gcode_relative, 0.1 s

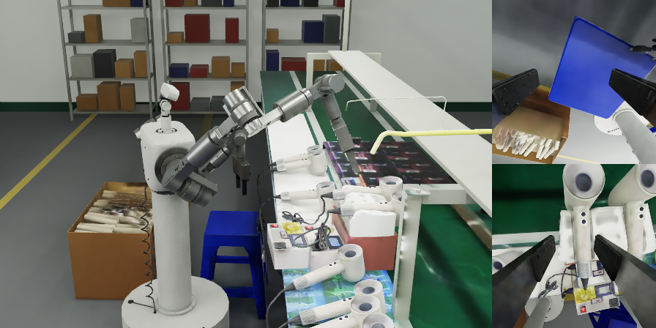R 553 -608 294, 35 -21 -91, -38 -92 6, 52. L 477 431 -194, 2 1 -100, 1 -100 -1, 94. Base. Camera -386 -2150 947, 31 89 -34, 95 -33 0

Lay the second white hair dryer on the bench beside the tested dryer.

T1 G91 G1 X5.4 Y-6.3 Z6.5 A-0.5 B-0.1 C1.0 S52.0
